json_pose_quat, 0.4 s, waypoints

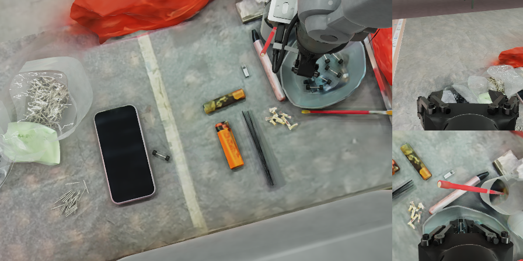R 372 -276 21, 0 0 -100, 89 -46 0, 15. L 291 331 220, 77 -21 -60, -25 -97 2, 89. Camera 110 -20 1092, 19 -5 -98, -26 -97 0
{"right": {"position": [0.372, -0.276, 0.021], "rotation": [0.001, 0.854, 0.520, -0.002], "gripper": 0.015}, "left": {"position": [0.291, 0.331, 0.220], "rotation": [0.067, 0.887, -0.108, 0.444], "gripper": 0.089}}

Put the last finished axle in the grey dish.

{"right": {"position": [0.371, -0.274, 0.030], "rotation": [-0.001, 0.854, 0.520, 0.002], "gripper": 0.016}}
